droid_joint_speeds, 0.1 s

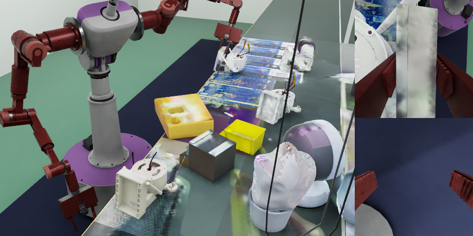R joints 118 -76 -87 -76 17 52 -7, 442 -410 -381, 32 -1 -95, -1 -100 1, 92. L joints -5 -31 -14 -91 -126 90 94, 219 770 122, 0 -41 -91, -89 -43 19, 33. Base. Camera 1585 -884 849, -64 59 -50, 68 73 0

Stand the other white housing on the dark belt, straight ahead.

[0.00, 0.00, 0.00, 0.00, 0.00, 0.00, 0.00, 0.00, 0.00, 0.00, 0.00, 0.00, 0.00, 0.00, 0.00, 1.00, 0.000, 0.000, 0.00]
